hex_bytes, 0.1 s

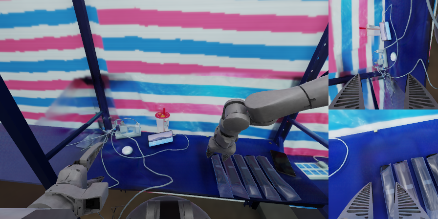R 255 510 479, 10 93 35, 95 1 -31, 59. L -235 391 348, 0 38 93, -3 93 -38, 119. Base. Camera 565, 0 45 89, 100 0 0

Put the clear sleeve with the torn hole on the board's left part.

7BE84183B8157DB7AA7FB80080080080080080001E800800800
